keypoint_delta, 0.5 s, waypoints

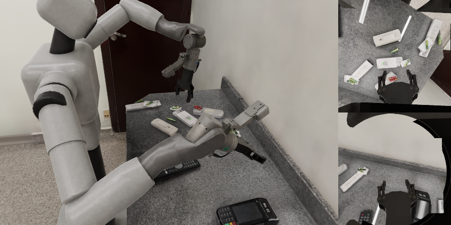R 272 520 547, 72 60 35, 45 -1 -90, 72. L 68 557 949, -17 98 -10, -60 -2 80, 72. Camera 666, 0 56 83, 100 -1 0

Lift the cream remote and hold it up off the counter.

L460514409595510535460501501
